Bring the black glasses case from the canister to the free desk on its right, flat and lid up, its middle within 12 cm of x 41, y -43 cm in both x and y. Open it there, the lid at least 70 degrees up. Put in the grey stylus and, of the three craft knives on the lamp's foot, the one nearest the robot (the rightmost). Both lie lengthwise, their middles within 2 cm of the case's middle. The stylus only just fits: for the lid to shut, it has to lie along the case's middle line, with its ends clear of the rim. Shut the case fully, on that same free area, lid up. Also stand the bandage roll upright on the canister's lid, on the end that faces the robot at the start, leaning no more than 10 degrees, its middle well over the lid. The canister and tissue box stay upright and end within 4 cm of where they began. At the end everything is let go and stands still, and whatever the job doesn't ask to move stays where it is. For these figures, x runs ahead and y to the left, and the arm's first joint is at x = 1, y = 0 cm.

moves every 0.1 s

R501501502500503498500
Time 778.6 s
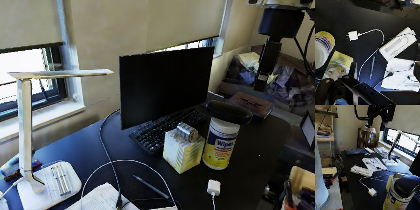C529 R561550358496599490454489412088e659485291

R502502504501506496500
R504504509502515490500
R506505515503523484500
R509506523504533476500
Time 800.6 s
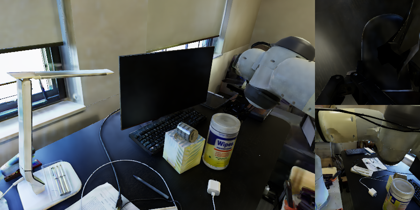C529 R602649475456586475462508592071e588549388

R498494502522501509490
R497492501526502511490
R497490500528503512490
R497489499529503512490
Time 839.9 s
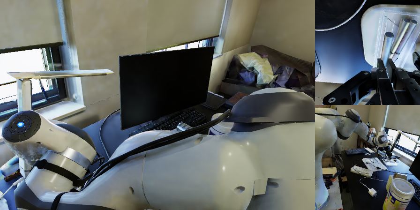C529 R425638371487586550420521443010e542552298

R582430482476495491490
R598439499475492490490
R607449512476490489490
R611456516476488490490
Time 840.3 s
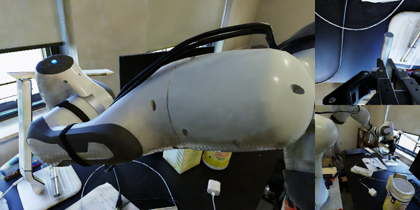C529 R445616377492593535425517437010e549525293

R609459514476487491490
R606459510476486492490
R604461508477485493490
R602464509478483493490
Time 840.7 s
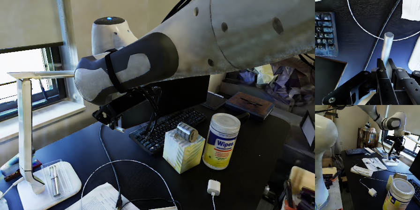C529 R471602391496598521432513428010e558506299

R601470511479481494490
R599476513481479495490
R597483517483477496490
R595488520484476497490
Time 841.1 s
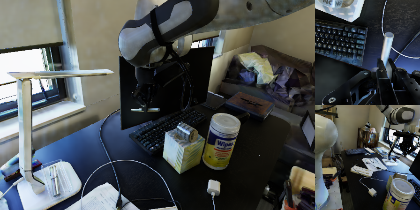C529 R497593405500599512444510418010e569492308

R593495523486474498490
R590500525487473499490
R587504526489471500490
R584507528490471501490
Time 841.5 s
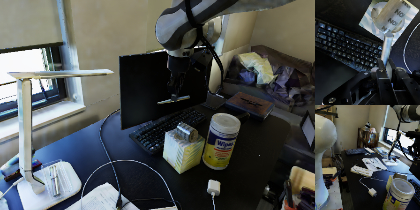C529 R524590421503600507464508407010e578486318

R582508529491470502490
R580508532492470502490
R577508534493470503490
R574509535494470503490
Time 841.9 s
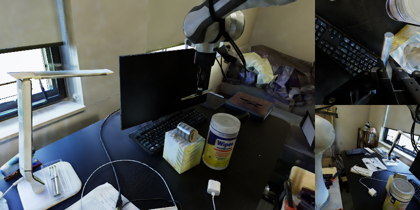C529 R550591437503600504487504401010e583484328

R571514536493470505490
R568517539493470506490
R563525541492472509490
R560533543490473511490
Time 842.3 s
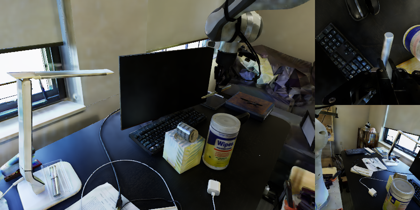C529 R573594453498600501511501401010e586486341

R555544543487475512490
R551552544485476514490
R546560545484477515490
R543565545483478516490
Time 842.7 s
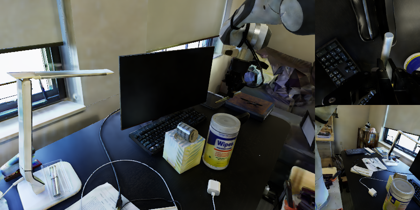C529 R591606465489599490527494404010e587497360

R534572538482481518490
R527576532482484519490
R515571522483488518490
R506563515485491517490
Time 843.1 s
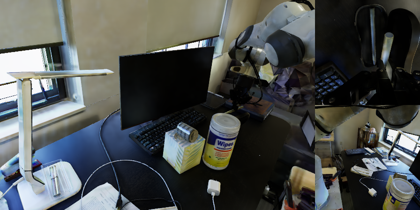C529 R607632475476592470540482410010e599523386

R497543510489492514490
R491525508493493511490
R488506507496494508490
R486493505498495506490
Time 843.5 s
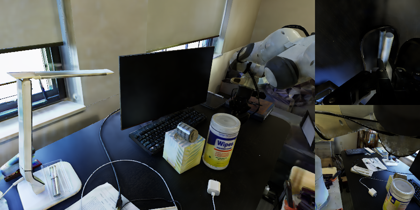C529 R609645477471588463544478413010e608540393

R485486503499496505490
R486484501499497505490
R488485499499498505490
R489486498499498505490
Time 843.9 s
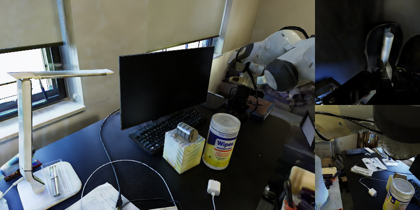C529 R607644477471588462546478414010e609542394

R492489498499499504490
R494492499500499503490
R496495499
R498497498
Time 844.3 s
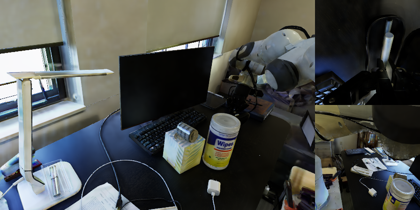C529 R605642478469587461547479414010e610541394

R499497498
R500498498
R500498498
R500499497
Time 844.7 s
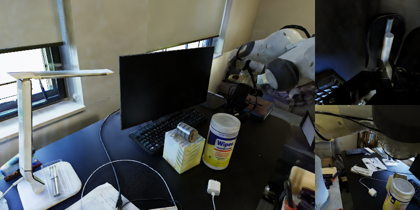C529 R605641478468587461547479414010e610541394

R500500497
R500501497
hold
hold
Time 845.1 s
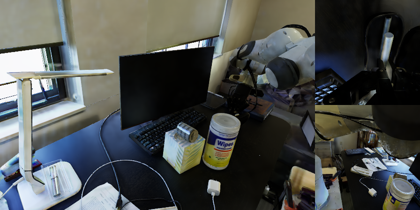C529 R605641477467586461547479414010e610540394

hold
hold
hold
R501501502
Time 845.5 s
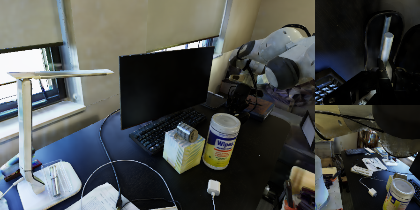C529 R605641477467586461548479415010e609540393

R502501502
R503501502
R503501502
R501505501
R500509500
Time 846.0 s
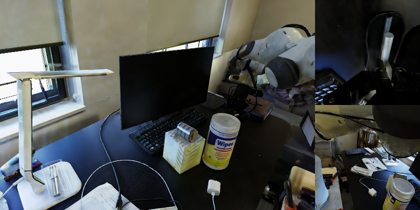C529 R605641477467586461547479414010e609540393

R498514499
R497517498
R497518499
R497519500
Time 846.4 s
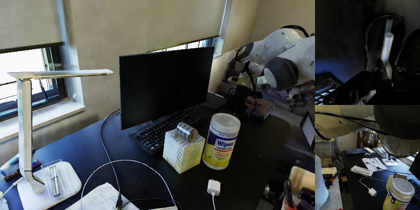C529 R605643476468586461547479414010e608540393

R498519501
R498518502
R498514502
R497511503
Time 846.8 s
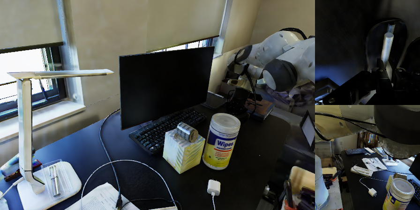C529 R605647475469587461547478414010e608542393

R497508504
R497506504
R497506504500500502514
R497506504500500502508
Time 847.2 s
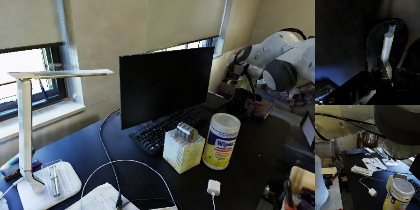C529 R605647475469587461547478414010e608542394

R498506504500500501508
R499505504
R500503504
R501500503
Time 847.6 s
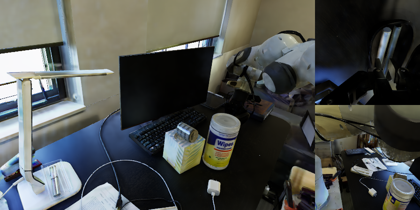C529 R604649476468586461548479415018e608544394

R501499502
R500498500
R499498499
R499498498
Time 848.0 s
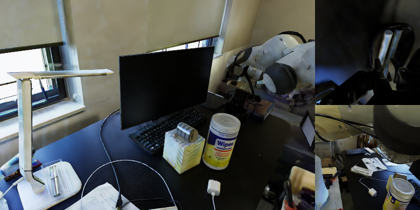C529 R604649477468587462548480414018e609545394

R498499497
R499499497
R499499497
R499499497
R499499498
hold
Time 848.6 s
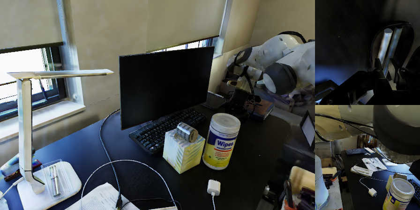C529 R604649476468586461547479414018e609545394

hold
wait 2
R499491498503499499500
R498482497506499498500
R495457493513498494500
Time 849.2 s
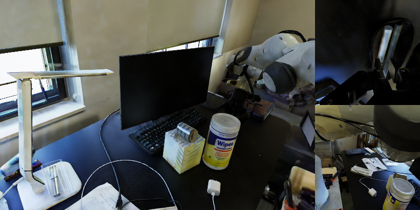C529 R603647477468587462547480414018e607541393

R493435488521497491500
R496418472525496489494
R499410452526496489494
R520437416517497493500
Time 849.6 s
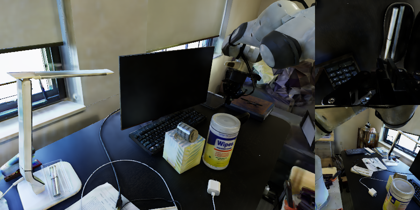C529 R599625484480597485549496413012e594521383

R543476381506499497500
R556527373
R556559379495501502500
R534569417496499501500
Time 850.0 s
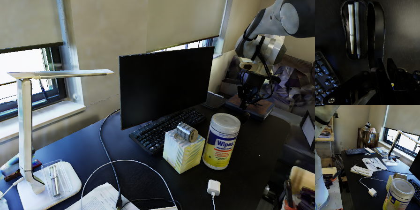C529 R611622458482598489547499412012e591499366

R510560461
R488537501503497500500
R482522526504496500500
R483513537504497500500
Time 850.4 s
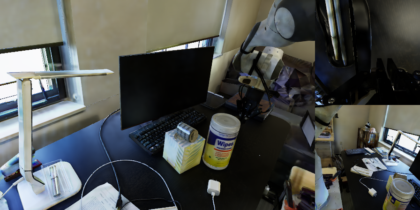C529 R607633454481597488548498412012e590502368

R486509542503498500500
R490512537
R491516532e504524522
R494519524e504522520
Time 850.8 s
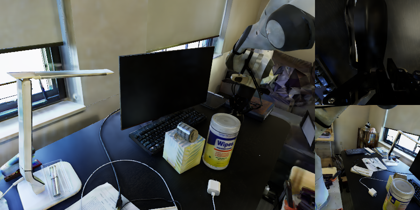C529 R602636464481598490549501413012e589508373

R496520519
R499519514
R499519511
R499517509
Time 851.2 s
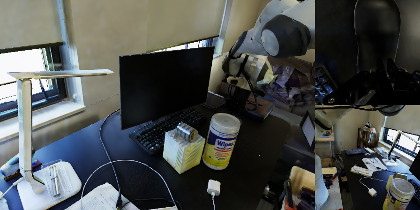C529 R601641468482598490549500413012e589513376

R499516508
R500511506
R501507505
R502503503
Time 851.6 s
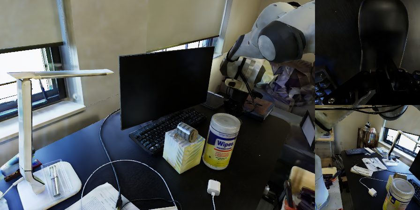C529 R600644470482598490549500413012e589516378

R502502502
R503502500
R503502500
R503502500
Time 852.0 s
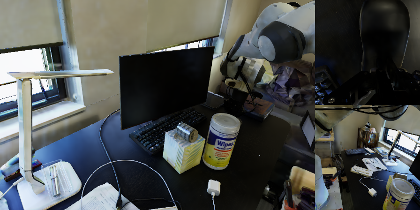C529 R600644470482598489549500413012e589516378

R503502500
R503502500
R503502499
R503502499
R503502499
R503502499
R503493499
R503484499
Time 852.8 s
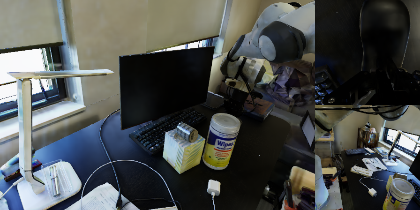C529 R600644470481598489548500412012e589516378

R498459496500502498540
R492435492500505496540
R473415480498515492540
R455405466496524489540
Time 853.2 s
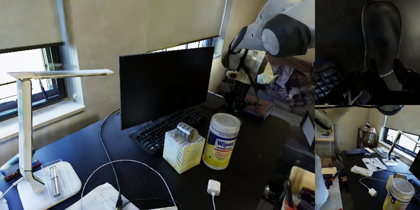C529 R600631472486599491542498409037e588510373

R440408453495531487540
R435415444494535485540
R435429439494538484539
R439439437494540483530
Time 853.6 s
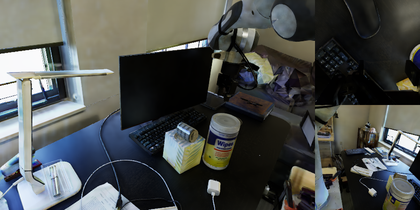C529 R583609463496599490514491401067e581499358

R441453436494540483522
R442463436495541482513
R442474436495541482500
R442482436495541481500
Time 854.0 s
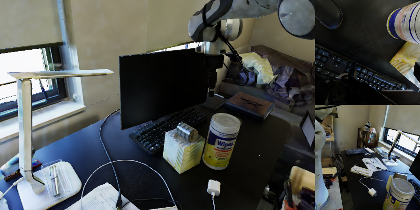C529 R563598446508598484474487404089e575495344

R441487437495540480500
R442489441495540478500
R442492444496540478500
R441495446497539478500
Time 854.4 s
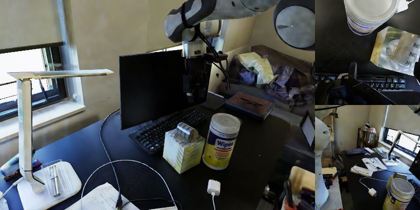C529 R544596427516595472437488423089e568497336

R453508454498532482500e469527483
R466520460499525485500
R483523473500516489500
R495520483500510493500
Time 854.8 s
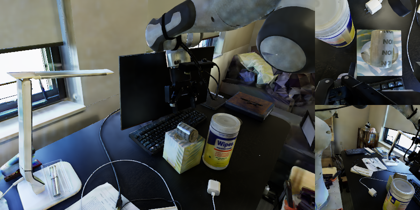C529 R532603414522591465418498443089e560504332

R500509490500506496500
R500499493500505498500
R498493493501504499500
R497491494501504500500
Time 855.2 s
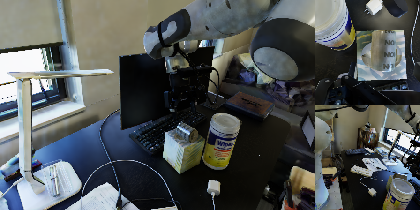C529 R532607413524590464417500445089e558507332

R497490494501503500500
R497491494501503500500
R497491493
R498493493
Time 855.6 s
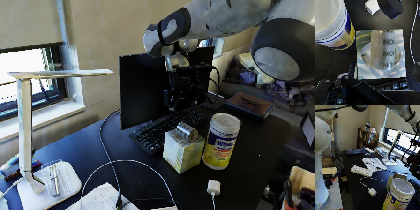C529 R532605413523591465416501446089e558506331

R499495493
R500497495
R501499497
hold
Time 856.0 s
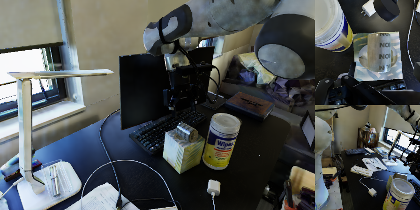C529 R531604411522591464415500447089e559505330

hold
hold
hold
hold
R501507499500499500484
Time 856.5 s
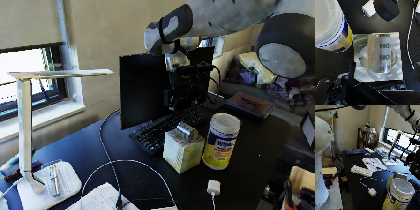C529 R531604411522591464415500447088e559505330

R503514497500499500484
R505524494500499500486
R505533492
R505538493
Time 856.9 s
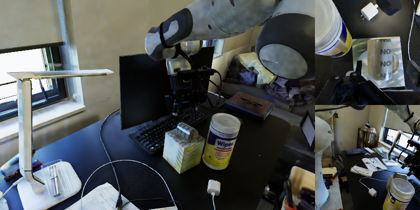C529 R533609408522590462414500448072e558505329

R506541493502497500500
R506537496502497500500
R506532498503497501500
R504523503503497501500
